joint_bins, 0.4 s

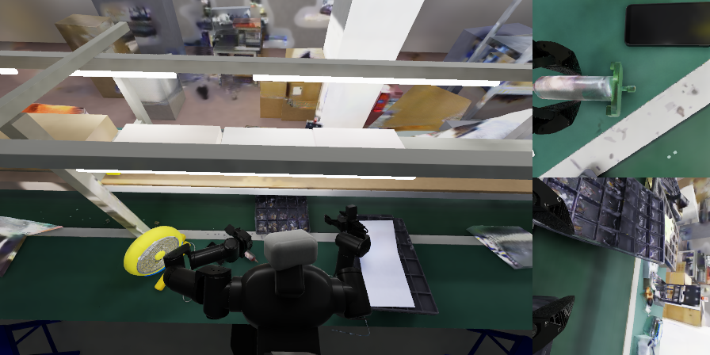R joints -4 -7 -16 -134 37 72 67, 483 -332 226, 78 22 -59, 27 -96 -1, 92. L joints -35 57 -72 -126 141 -32 79, 297 186 37, 0 0 -100, 80 -60 0, 39. Camera -111 77 1307, 62 -1 -78, 1 -100 2

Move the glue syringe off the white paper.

128 128 128 128 128 128 128 255 129 125 126 135 130 123 123 0
